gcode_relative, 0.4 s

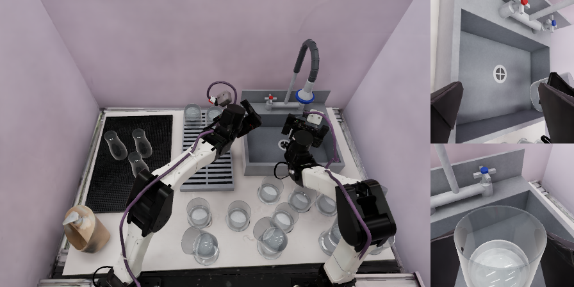R 516 -296 191, 90 -43 -3, -43 -90 -1, 78. L 514 -82 210, 84 -36 -40, 1 -73 69, 85. Camera -85 46 934, 57 -1 -82, 0 -100 1

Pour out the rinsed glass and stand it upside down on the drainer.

T1 G91 G1 X20.1 Y7.9 Z-7.5 A3.2 B-3.9 C-0.8 S36.8
T2 G91 G1 X2.1 Y-4.2 Z0.5 A-5.0 B2.1 C-0.6 S84.9
